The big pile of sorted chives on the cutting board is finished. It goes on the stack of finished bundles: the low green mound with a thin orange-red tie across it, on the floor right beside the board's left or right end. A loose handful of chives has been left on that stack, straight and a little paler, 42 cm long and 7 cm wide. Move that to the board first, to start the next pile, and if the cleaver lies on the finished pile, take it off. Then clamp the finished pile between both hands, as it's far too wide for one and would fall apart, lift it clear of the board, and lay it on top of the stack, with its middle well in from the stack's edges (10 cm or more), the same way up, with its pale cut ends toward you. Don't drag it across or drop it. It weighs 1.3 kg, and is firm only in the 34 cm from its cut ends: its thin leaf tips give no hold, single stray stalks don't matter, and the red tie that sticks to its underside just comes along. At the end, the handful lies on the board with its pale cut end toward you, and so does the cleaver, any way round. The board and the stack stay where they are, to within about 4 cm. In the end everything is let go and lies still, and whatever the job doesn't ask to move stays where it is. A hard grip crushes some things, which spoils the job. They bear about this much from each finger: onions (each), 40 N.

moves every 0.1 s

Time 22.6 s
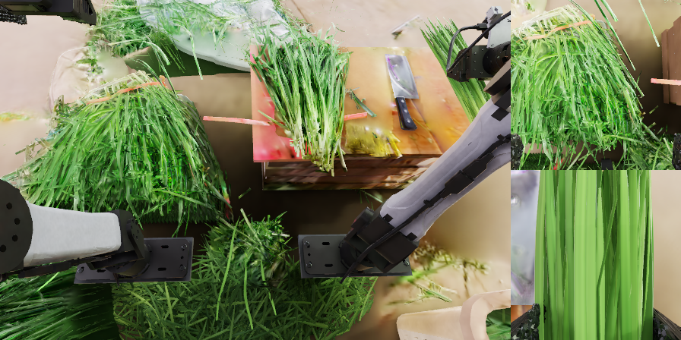C563 R625617379502585552600496503062 L433560341499588547600500502094

R500537504502496506500
R499536502502497506500
R498534501501497507500
R498532501501497507500
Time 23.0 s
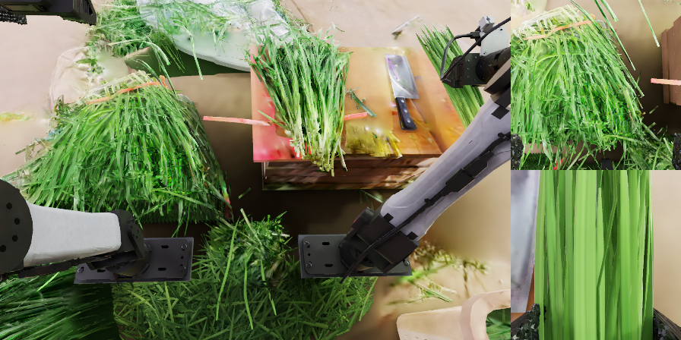C563 R626622379502585553600495504062 L433560341499588547600500502094

R498529501501497507500
R497528500501497507500
R496529499501497507500
R496531499501497507500
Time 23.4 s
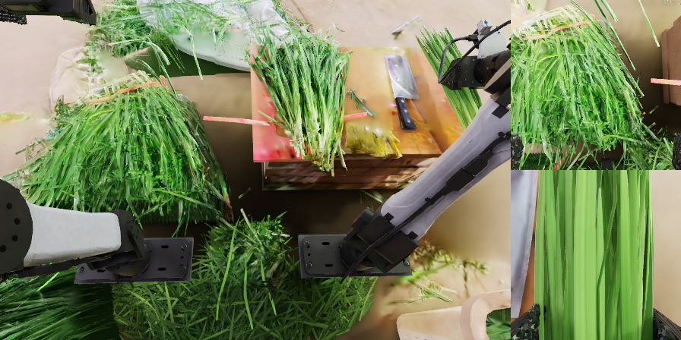C563 R626623380502584554600495504062 L433560341499588547600500502094

R496533499500497507500
R496530499500497507500
R496527499500497507523
R495523499500497507523
